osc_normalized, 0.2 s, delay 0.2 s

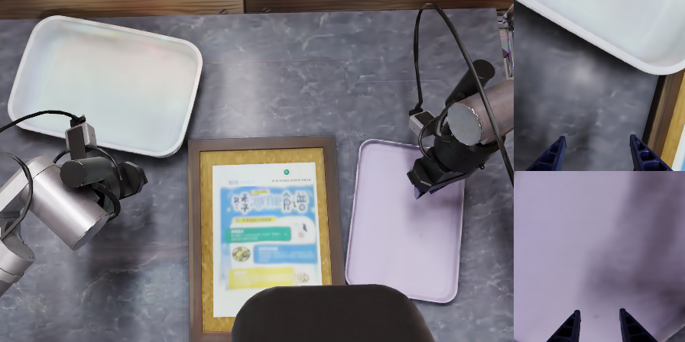R 339 -294 73, -17 15 -97, 31 -93 -20, 31. L 366 256 123, 34 -10 -93, 27 -94 20, 49. Camera 132 30 1123, 24 -1 -97, -4 -100 0

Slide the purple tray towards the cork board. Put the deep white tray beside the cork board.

[-0.119, -0.177, -0.042, 0.014, 0.070, -0.265, 0.43, 0.135, 0.123, -0.007, -0.068, 0.020, 0.367, 0.03]
